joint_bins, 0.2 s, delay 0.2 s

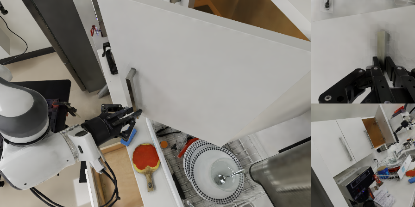R joints -34 8 -4 -95 75 110 -100, 667 -249 565, 78 54 -32, -57 82 0, 16. Camera 706 -511 1120, 4 45 -89, 100 -8 0

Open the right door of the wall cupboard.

124 137 127 142 126 117 130 0
